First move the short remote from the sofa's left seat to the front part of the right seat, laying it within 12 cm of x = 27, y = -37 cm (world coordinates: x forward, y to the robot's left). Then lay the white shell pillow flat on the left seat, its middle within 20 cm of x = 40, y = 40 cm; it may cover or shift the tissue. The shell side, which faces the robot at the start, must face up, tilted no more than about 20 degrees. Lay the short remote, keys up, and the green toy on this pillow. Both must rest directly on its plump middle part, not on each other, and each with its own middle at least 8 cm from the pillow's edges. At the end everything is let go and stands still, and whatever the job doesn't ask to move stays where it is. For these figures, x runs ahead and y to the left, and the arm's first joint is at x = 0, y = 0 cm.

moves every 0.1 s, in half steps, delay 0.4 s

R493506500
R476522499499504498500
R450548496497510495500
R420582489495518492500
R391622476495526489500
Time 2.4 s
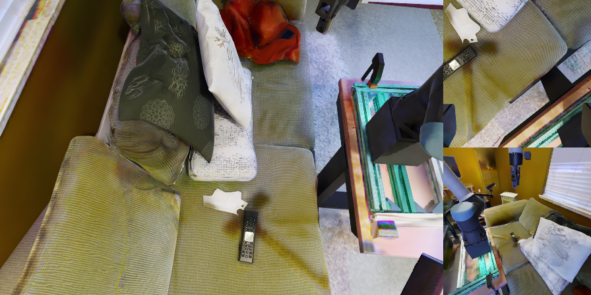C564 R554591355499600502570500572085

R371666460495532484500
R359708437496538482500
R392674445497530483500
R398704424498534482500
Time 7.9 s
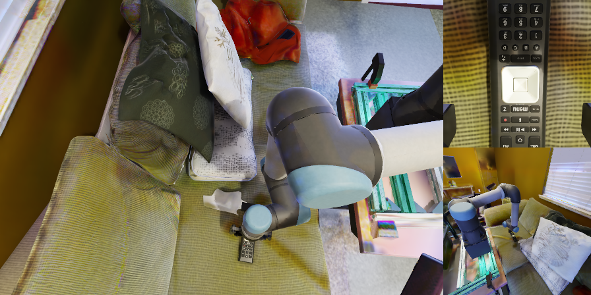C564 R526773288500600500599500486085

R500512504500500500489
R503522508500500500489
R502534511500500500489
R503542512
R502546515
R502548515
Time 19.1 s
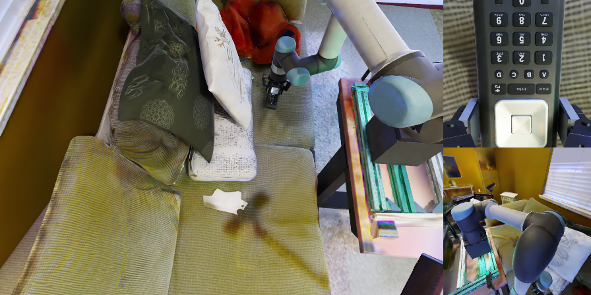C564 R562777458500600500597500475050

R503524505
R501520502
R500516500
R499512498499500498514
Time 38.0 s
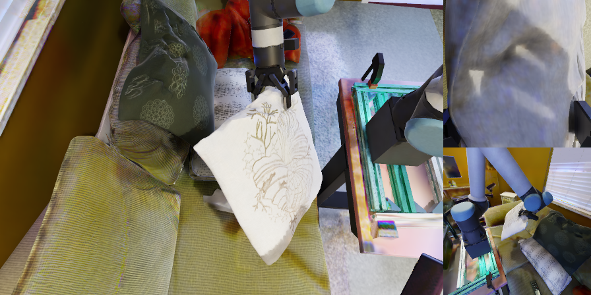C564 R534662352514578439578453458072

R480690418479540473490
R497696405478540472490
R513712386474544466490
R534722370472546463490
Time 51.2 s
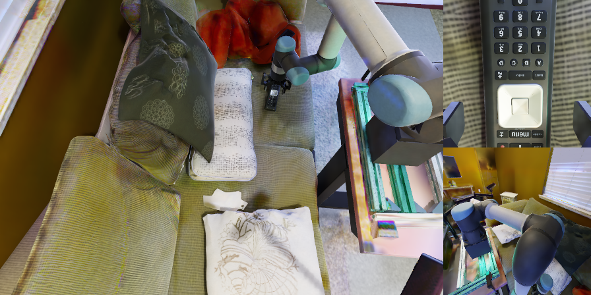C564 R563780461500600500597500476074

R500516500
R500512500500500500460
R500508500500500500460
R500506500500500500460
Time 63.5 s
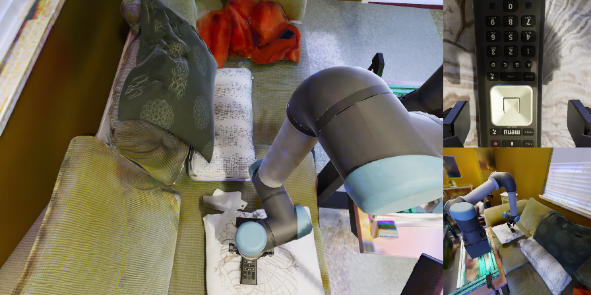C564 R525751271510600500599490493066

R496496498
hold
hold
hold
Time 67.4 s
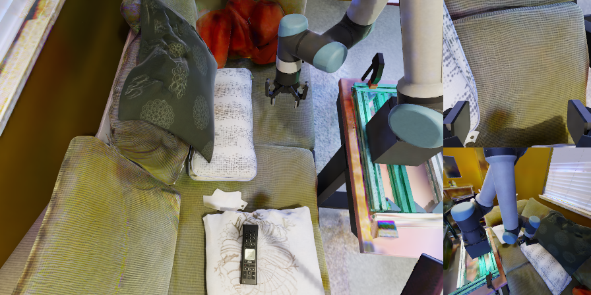C564 R555706388509598481597487479066

R472518546
R456532577497494502500
R438546609497492502500
R425560641498490504500
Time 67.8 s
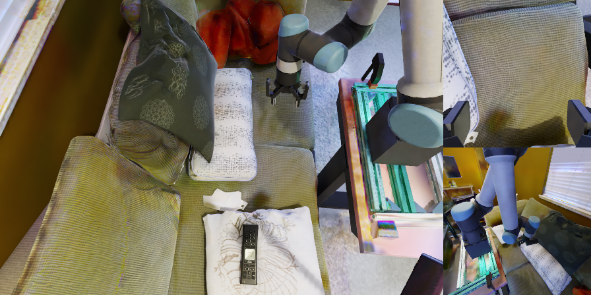C564 R555706388509598481597487479066

R416572668496488505500
R410584693496488505500
R410596714494486506500
R413604731494484506500
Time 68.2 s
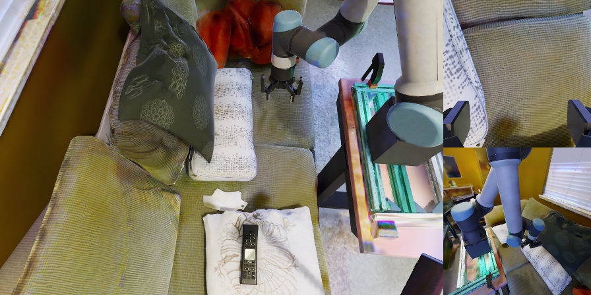C564 R551709397509598481597487482066

R435584680496488505500
R442588687496488505500
R448594693496486505500
R454606713495486508500
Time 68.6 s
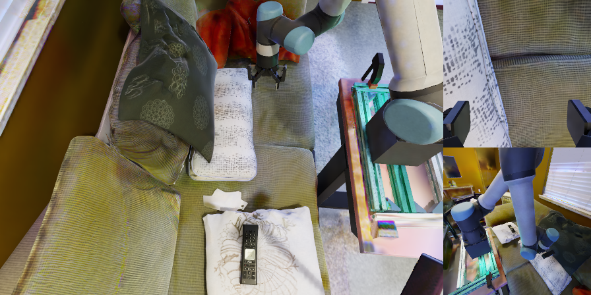C564 R540718419508598480599489487066

R459616726495484508500
R473592675494488506500
R483594673496486505500
R493594667496486505500
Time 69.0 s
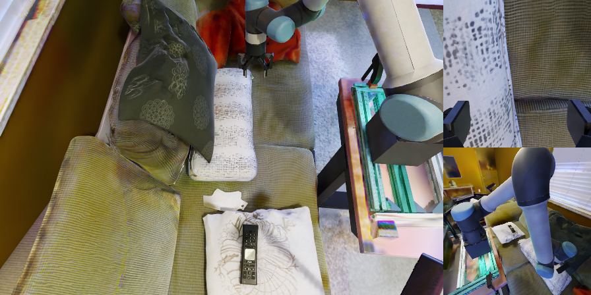C564 R533729443507598479599491492066

R501598672495486508500
R508600672495486508500
R516598662495486508500
R522590644497486507500
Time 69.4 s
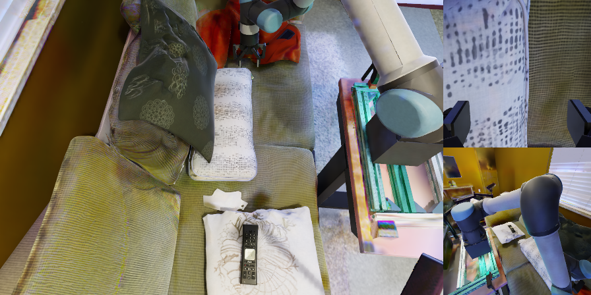C564 R529740467506597478600494499066

R525580623497488507500
R526570602499490506500
R523556578498492504500
R517542553498494504500
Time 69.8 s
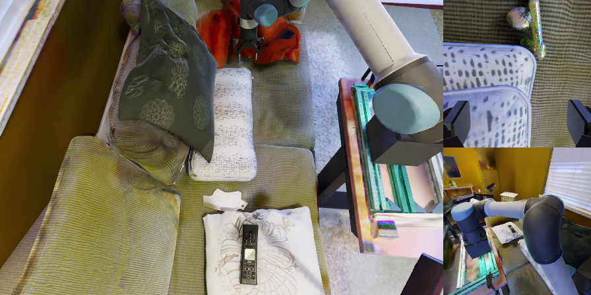C564 R530752487504597477600497505066

R510528531
R505518516
R501512506
R500508500
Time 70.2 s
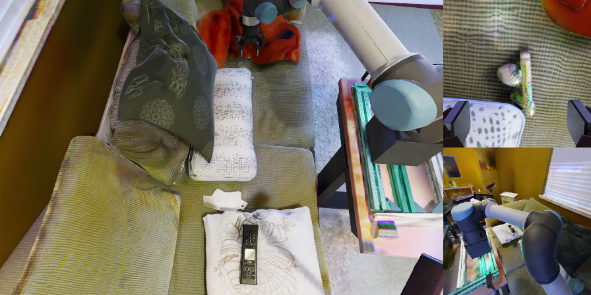C564 R533760501503597477600499509066

R499506498
R498504497
hold
hold
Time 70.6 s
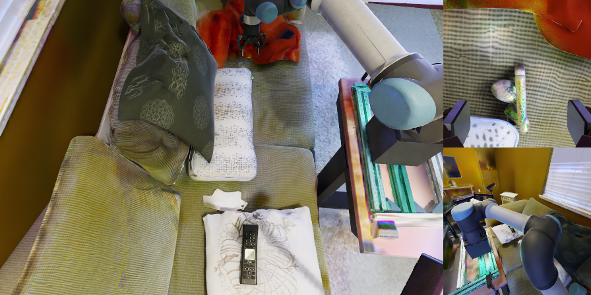C564 R534762504502597476599500510066

hold
hold
R497508492499500498490
R496518486497498499490
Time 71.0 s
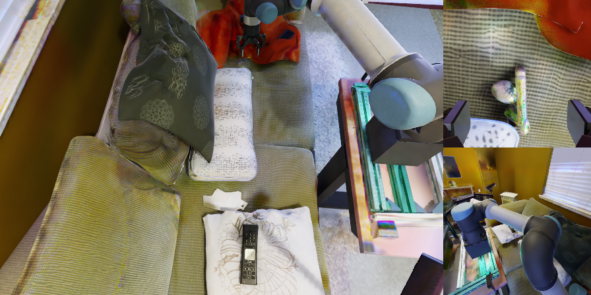C564 R534763504502597476599500511066

R494528480496496498490
R495536477494496499490
R494540475494494499500
R493542474494494499500
R492538476494494499500
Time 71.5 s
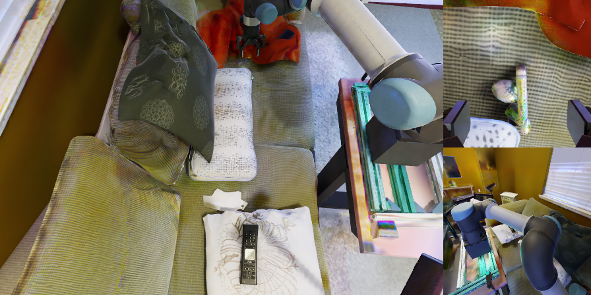C564 R533763503502597475599500511062

R493538478494494499500
R493540478494496499500
R494542480494496499500
R496544479
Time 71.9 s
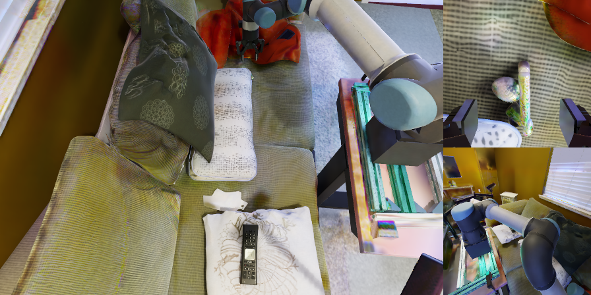C564 R533768500503596473599500512056

R496544479
R496544479497496499500
R496540482
R497540483
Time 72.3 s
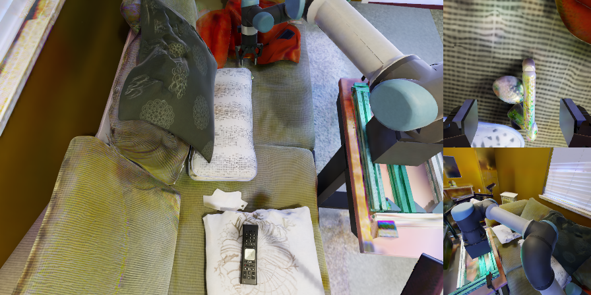C564 R532773498505596471599500514056

R499542484
R500544486
R501542487
R501534490
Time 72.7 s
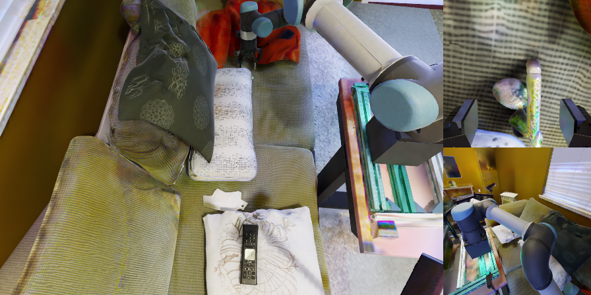C564 R532778495505595470599499515056

R500526493
R500520496
R498516497
R499512498500500500460
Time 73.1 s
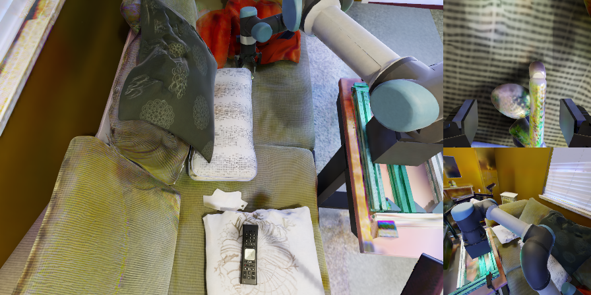C564 R532783493505595469599499516056

R497508499500500500460
R498504501500500500460
hold
R498502501500500500460
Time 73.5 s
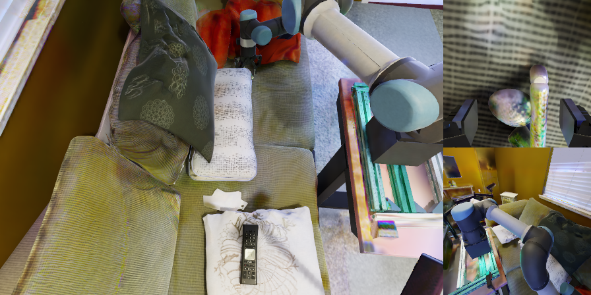C564 R532786492506595469599499516056

R499502498500500500462
R499502498500500500462
R499500498500500500462
hold
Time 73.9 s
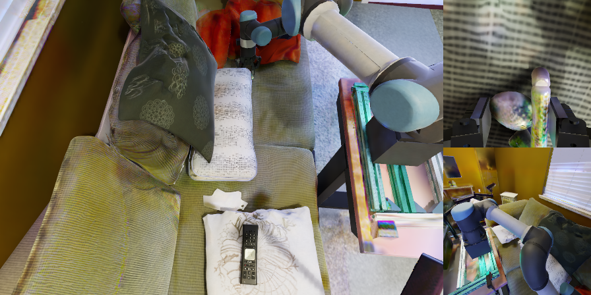C564 R532786492506595469599499516038

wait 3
R505490504
R509480511
R514470515
R515462521
R517456527
R518452529
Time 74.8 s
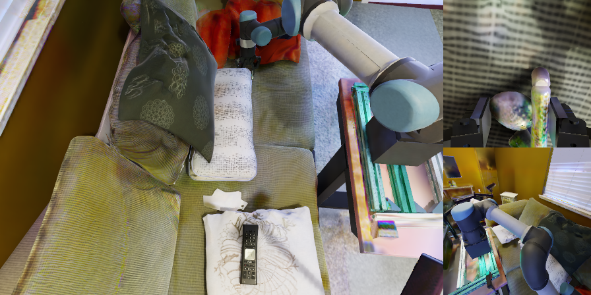C564 R532786492506595469599499516038

R517454527
R517452527
R516450525
R516448525
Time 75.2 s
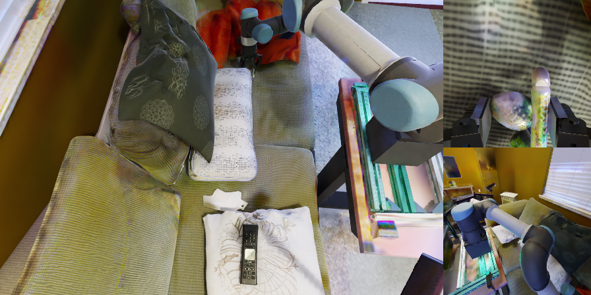C564 R533783493506595469599499516038

R514446527
R513444525
R513444525
R513444525
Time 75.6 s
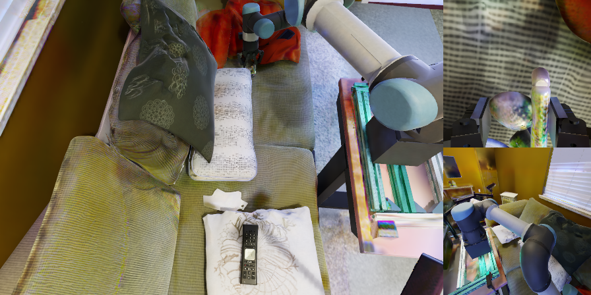C564 R535779496505595469599499516038

R513456520
R511466517
R508476514
R506484510
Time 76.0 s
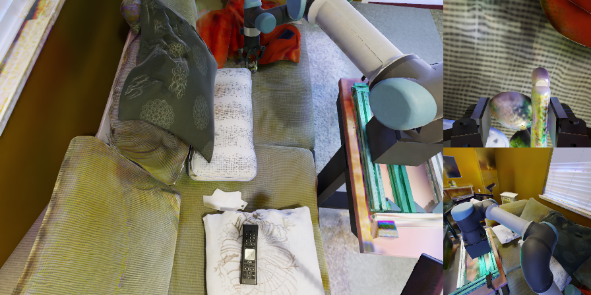C564 R536773498505595469599499516038

R505486511
R504490510
R501492506
R500496504
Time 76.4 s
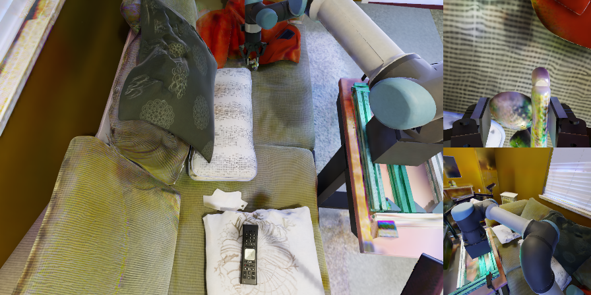C564 R537770499505595469599499516038

hold
hold
hold
hold
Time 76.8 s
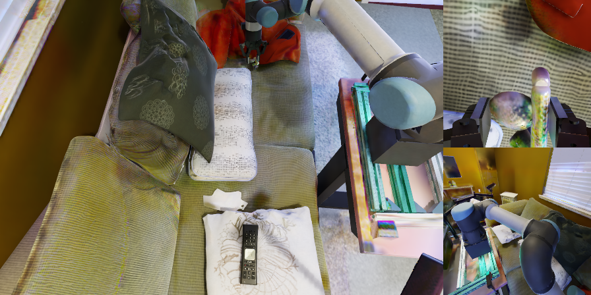C564 R538768500506595469599499516038

R501500497
R503496493
R509486487503500501490
R517476478
R525462468506502501490
R534450455507502500490
R542436443509504499490
R552424428509504499490
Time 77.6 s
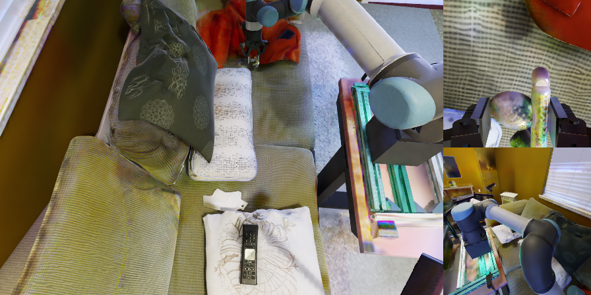C564 R538768499506595469599499516038

R558414412511506498490
R565406396511506498490
R571398380512506500490
R577392367512506500490
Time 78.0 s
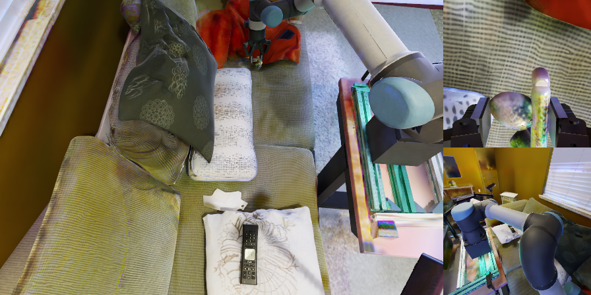C564 R541762495505596472599499515038

R580388356512506500490
R582388348512506500490
R581388343511506498490
R579394343511506498490
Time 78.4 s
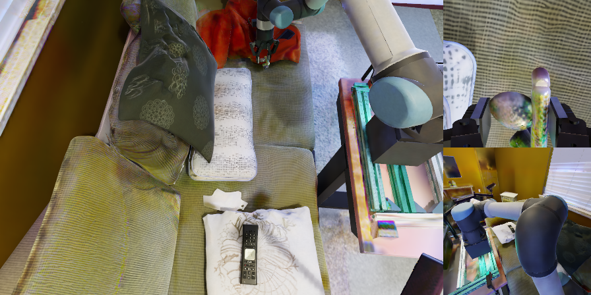C564 R549751484505597476599498513038

R573400348509506499490
R567410359509506499490
R558422374507506500490
R548436395506504499490
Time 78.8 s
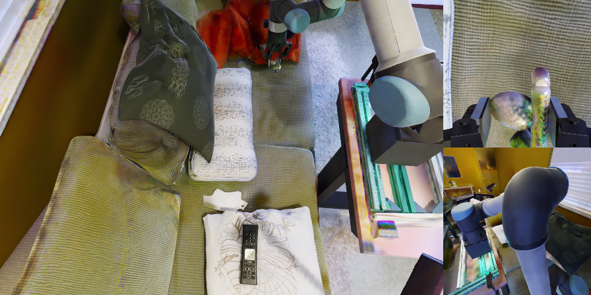C564 R558738466505598481599497510038

R536454421
R524470447
R514482470
R508490483
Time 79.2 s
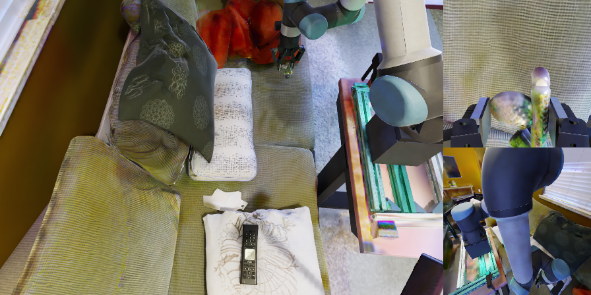C564 R566727450505599484600497508038

R504496491
R503498493
R502500496
hold
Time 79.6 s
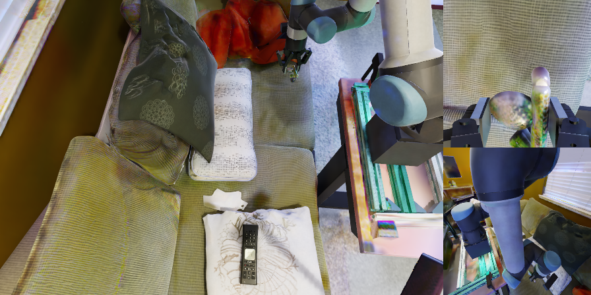C564 R569722442505599485600496507038

hold
hold
hold
R492502495
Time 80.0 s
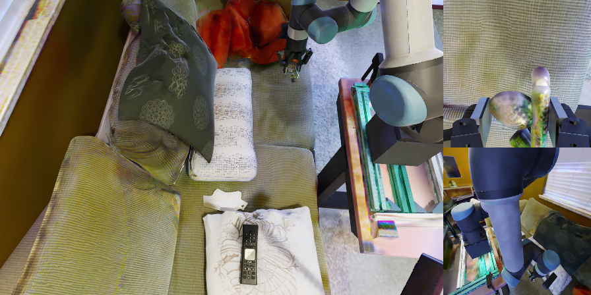C564 R570722442505599486600496507038

R469506481501500502490
R437512457
R397522423503500505490
R360532382503500505490
R330542337504500507490
R310548291503500508490
R350540325501498506490
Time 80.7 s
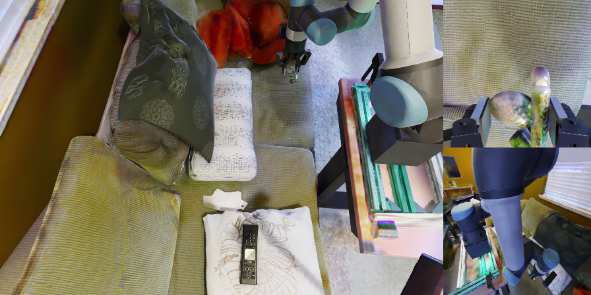C564 R567722440505599486600496507038

R350544287500498507490
R354548247496498509490
R388540290497498507490
R391544243495498508490
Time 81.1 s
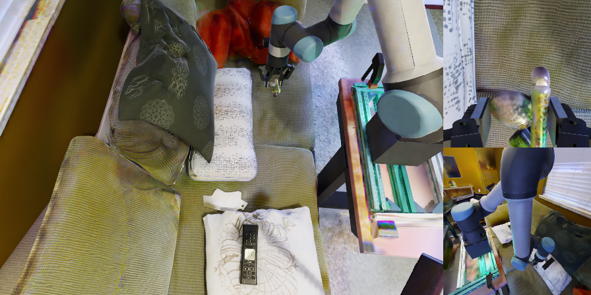C564 R548726423502599488600499506038

R427534303496498505490
R431538250494498506490
R455530307493498504490
R462536250490498504490
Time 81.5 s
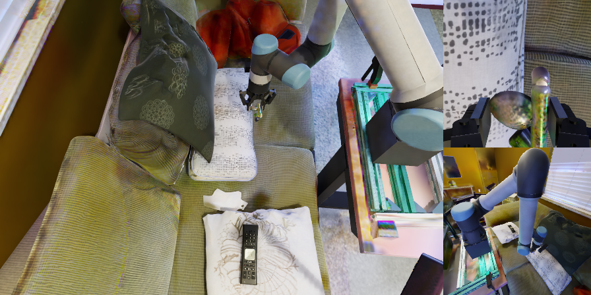C564 R531731398499599488600502507038

R481542201488498503490
R490536249489498502490
R514538213487498501490
R520530287491498501490
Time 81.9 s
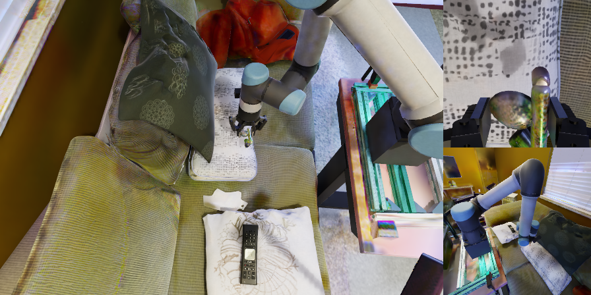C564 R522735372496599487600505507038

R542532254488498500490
R571534232487496499490
R564528281489496497490
R589528268486496497490
